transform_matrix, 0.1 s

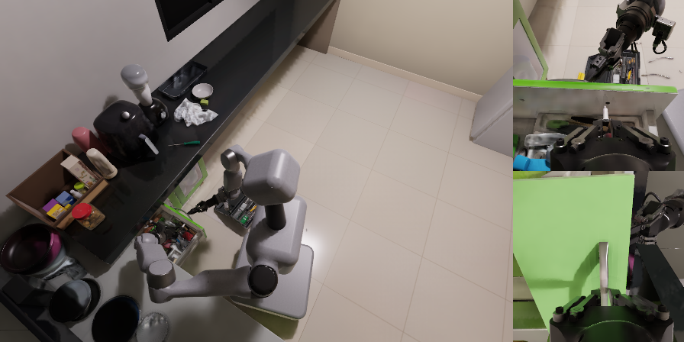R 529 -124 -200, 73 68 -1, 0 0 100, 12. L 524 -27 -173, -16 -60 -79, -97 25 0, 10. Camera -15 353 1253, 13 -51 -85, -97 -24 0
right matrix: -0.684 0.003 0.730 0.529 0.730 0.005 0.684 -0.124 -0.001 1.000 -0.005 -0.200; gripper: 0.012
left matrix: -0.194 -0.969 -0.156 0.524 -0.761 0.248 -0.599 -0.027 0.619 0.002 -0.786 -0.173; gripper: 0.010

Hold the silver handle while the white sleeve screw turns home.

right matrix: -0.684 0.003 0.730 0.529 0.730 0.004 0.684 -0.124 -0.001 1.000 -0.005 -0.200; gripper: 0.000
left matrix: -0.207 -0.964 -0.166 0.523 -0.758 0.265 -0.596 -0.028 0.619 0.003 -0.786 -0.182; gripper: 0.000
